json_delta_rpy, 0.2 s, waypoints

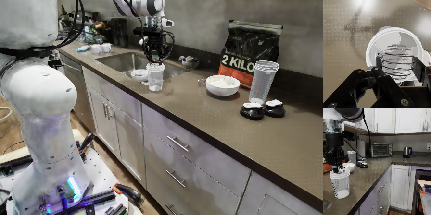R 564 253 145, 0 0 -100, -41 91 0, 50. Camera -27 -492 435, 56 66 -51, 76 -65 0

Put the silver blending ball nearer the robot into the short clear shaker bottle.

{"arm": {"position": {"x": -4.9, "y": -4.0, "z": -10.4}, "rotation": {"roll": -0.1, "pitch": -0.1, "yaw": -0.1}, "grip": 0.12}}
